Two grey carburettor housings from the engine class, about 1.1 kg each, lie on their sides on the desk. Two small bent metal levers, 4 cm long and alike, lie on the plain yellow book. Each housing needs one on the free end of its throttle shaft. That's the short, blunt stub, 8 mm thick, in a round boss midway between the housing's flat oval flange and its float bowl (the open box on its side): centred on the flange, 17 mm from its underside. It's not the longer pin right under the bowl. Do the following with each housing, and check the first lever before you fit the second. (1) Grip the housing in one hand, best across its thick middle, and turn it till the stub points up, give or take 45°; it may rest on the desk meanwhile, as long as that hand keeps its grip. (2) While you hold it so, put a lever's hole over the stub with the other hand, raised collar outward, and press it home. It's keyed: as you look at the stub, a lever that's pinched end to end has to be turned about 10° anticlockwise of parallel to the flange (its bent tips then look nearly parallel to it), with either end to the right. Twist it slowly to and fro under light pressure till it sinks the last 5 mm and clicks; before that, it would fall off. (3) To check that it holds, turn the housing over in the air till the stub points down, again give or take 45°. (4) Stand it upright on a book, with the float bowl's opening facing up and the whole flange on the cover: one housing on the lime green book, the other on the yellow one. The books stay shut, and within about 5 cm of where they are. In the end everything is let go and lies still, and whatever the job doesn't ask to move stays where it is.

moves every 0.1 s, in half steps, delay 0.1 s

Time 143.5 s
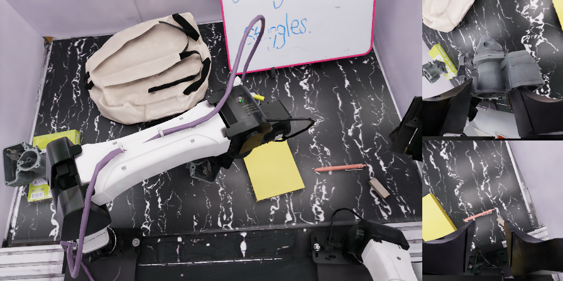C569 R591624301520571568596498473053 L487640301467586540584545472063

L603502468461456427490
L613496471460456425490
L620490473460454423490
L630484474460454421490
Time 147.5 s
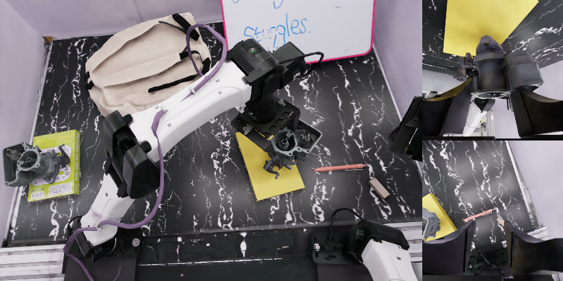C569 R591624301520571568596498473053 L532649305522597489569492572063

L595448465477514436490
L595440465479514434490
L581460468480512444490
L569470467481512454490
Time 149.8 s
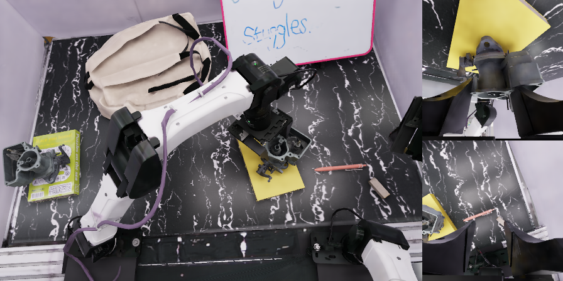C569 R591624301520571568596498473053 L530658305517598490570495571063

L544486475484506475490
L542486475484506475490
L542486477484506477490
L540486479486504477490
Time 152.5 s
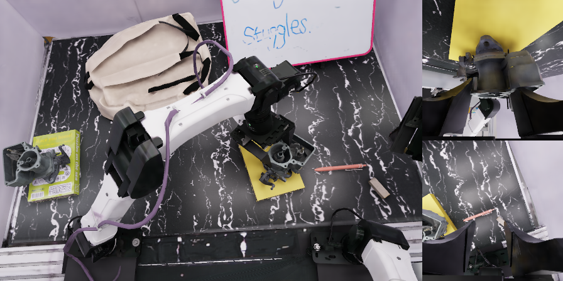C569 R591624301520571568596498473053 L531658300521596479571500570063

L459514507509502515490
L455518509509502519490
L453524508508502521490
L451528508508502523490
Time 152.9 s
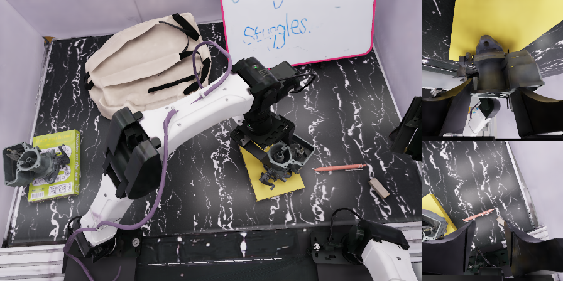C569 R591624301520571568596498473053 L531658300521596480571499570063

L447534508508502525490
L447532508508502525490
L447532508508502525490
L447532508508502525490
L447532508508502525490
L449532508508502525490
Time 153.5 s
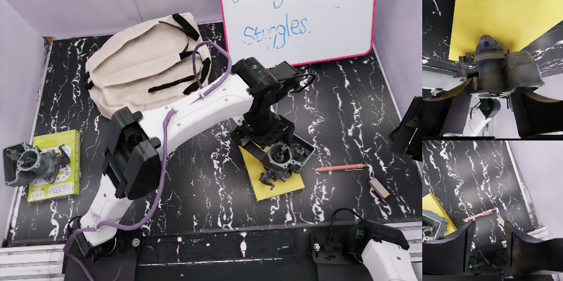C569 R591624301520571568596498473053 L531658300522596480571498570063

L449532508508502525490
L453532510508502525490
L453532510508500525490
L457530513508498525490
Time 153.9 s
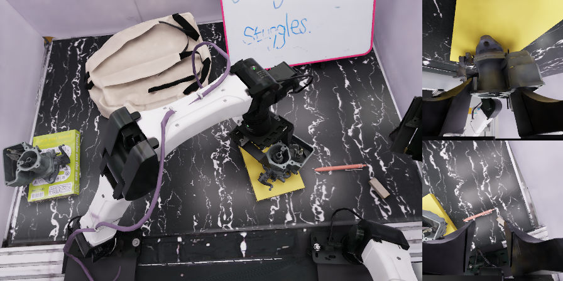C569 R591624301520571568596498473053 L530658300522596481573497569063

L459530511506498523490
L465528511504498520490
L469528510505498518490
L469528510505496518490
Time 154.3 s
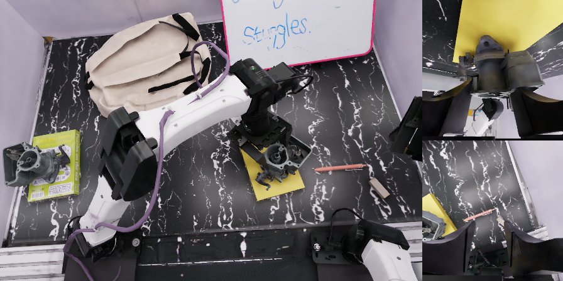C569 R591624301520571568596498473053 L529658300520596482573498568063

L471526510503496518490
L471526510503496518490
L475526510503496518490
L475526510503496516490
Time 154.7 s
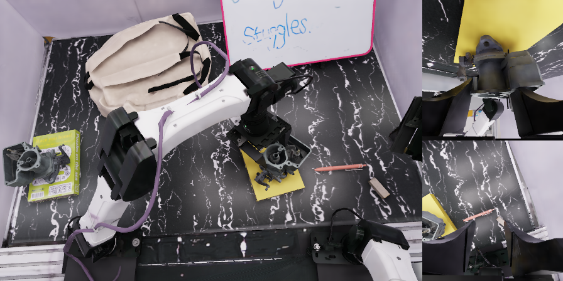C569 R591624301520571568596498473053 L528658300519596482573498568063

L503498510506498500490
L533472511507502483490
L533470511507502483520
L533468511507502483520
L531468510507500485519
L535468515509500483500
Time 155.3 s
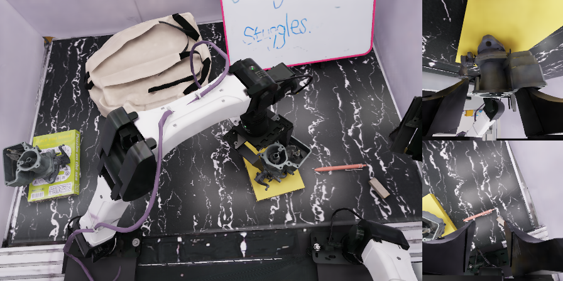C569 R591624301520571568596498473053 L528658299518596481574499568081

L535468517509500483500
L535468517509500483500
L530460522508500479500
L526454530504500476500
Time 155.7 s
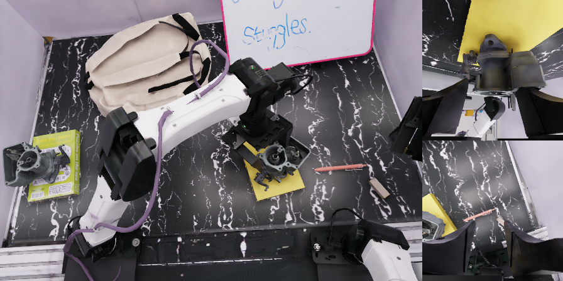C569 R591624301520571568596498473053 L527657299518596481574500568081

L521446534500500472500
L517440537498500470500
L515438535496502470500
L516438533494502469500
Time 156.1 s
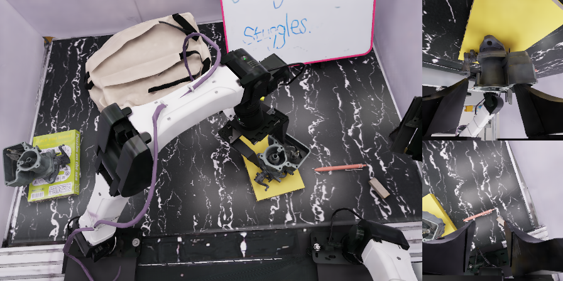C569 R591624301520571568596498473053 L525654303522595477573500569081

L510428533492504467500
L508424529489506463500
L501428512490506467500
L494432500494508471500
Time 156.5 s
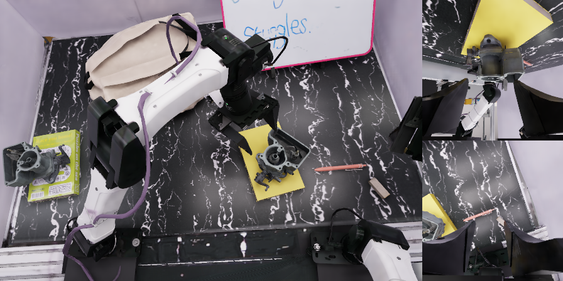C569 R591624301520571568596498473053 L519647309527592473571500570081

L493440487498508476500
L491438481502508478500
L495440484504506478500
L499446490504504478500
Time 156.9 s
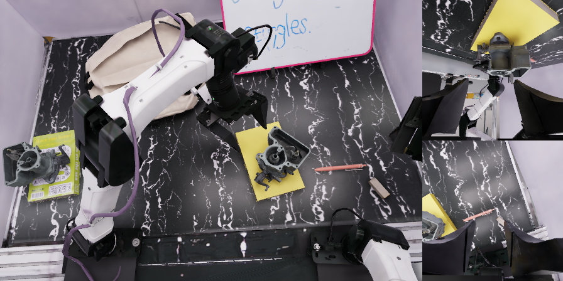C569 R591624301520571568596498473053 L513643307527591469572502569081

L505456492504502480500
L508462495503502482500
L512464495503502482500
L512464497503504482500
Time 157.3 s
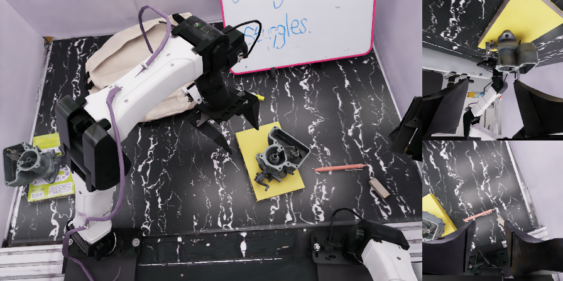C569 R591624301520571568596498473053 L508641305526591468572504569081

L518468499506504480500
L516468501506502480500
L518468499506502480500
L520468500506502480500
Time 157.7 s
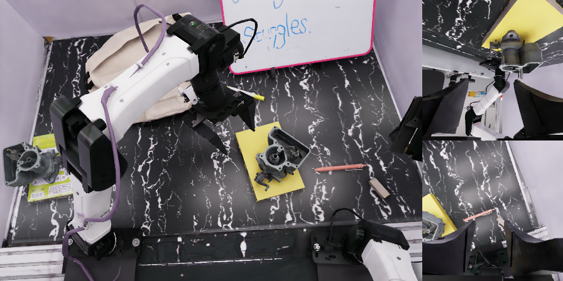C569 R591624301520571568596498473053 L506640304525591466572506569081

L520466502506502480500
L518468501505502482500
L520470502505502482500
L522472502506502480500
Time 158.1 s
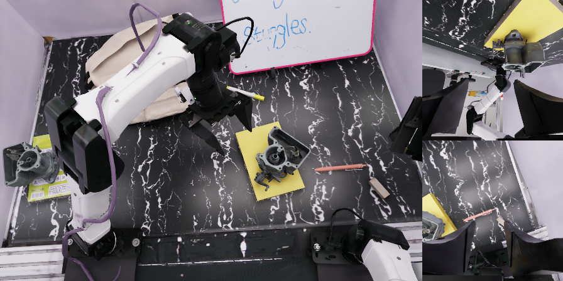C569 R591624301520571568596498473053 L504639304525591466572507569081

L526474504508502481500
L528474504508502481500
L532474506508502481500
L532474506508502481500
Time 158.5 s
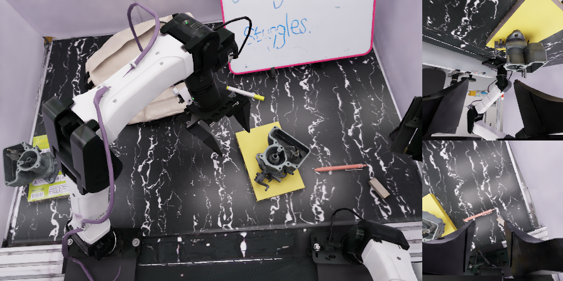C569 R591624301520571568596498473053 L504639303524590465572507569081

L531476508508502481500
L527478508507502483500
L523482508507502486500
L518488505507500490500
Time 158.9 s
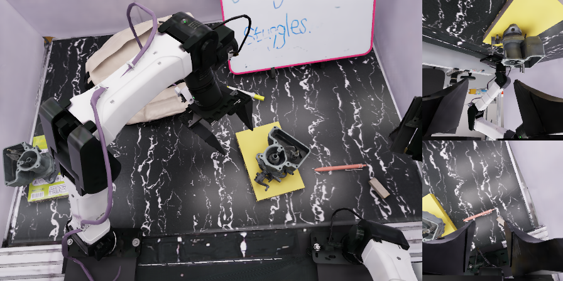C569 R591624301520571568596498473053 L506637304530589467573501569081

L510496503
hold
L498504498
L496508496
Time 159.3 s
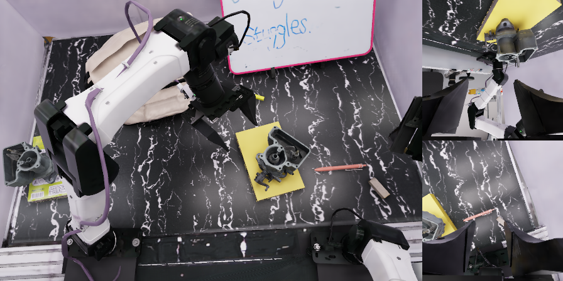C569 R591624301520571568596498473053 L508635305534589470573496569081

L496510496496500506500
L496510496496500504500
L496508496
L496508496
L496508498
L496508498
L496508498
L498506498
L498506498
L500506500
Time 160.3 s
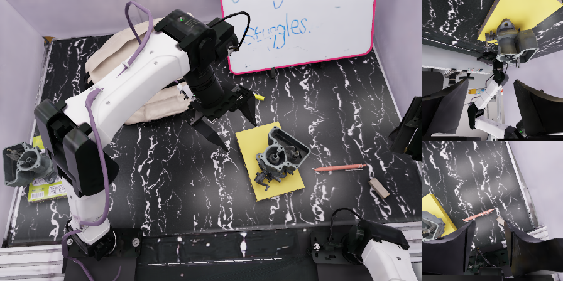C569 R591624301520571568596498473053 L507635305533589469573497569081

L500504500
L500504500
L500504500
L502504502
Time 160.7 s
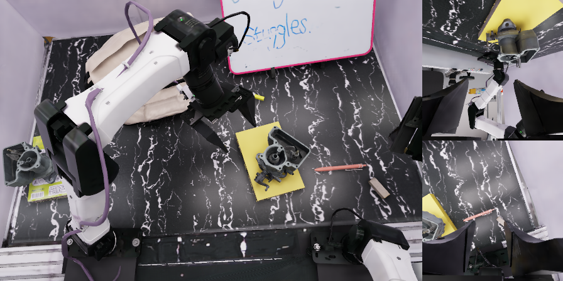C569 R591624301520571568596498473053 L507635304533589468573498569081

L502504502
L502504502
hold
hold
hold
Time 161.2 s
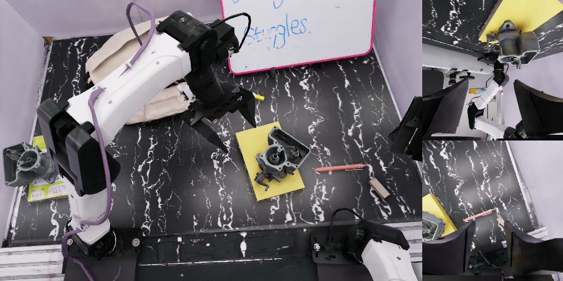C569 R591624301520571568596498473053 L507636304532589468573499569081

hold
hold
hold
hold
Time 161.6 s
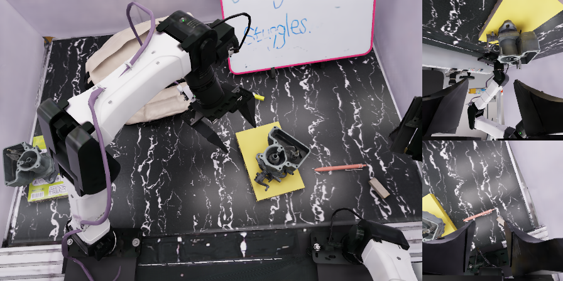C569 R591624301520571568596498473053 L507636304532589468573499569081

done
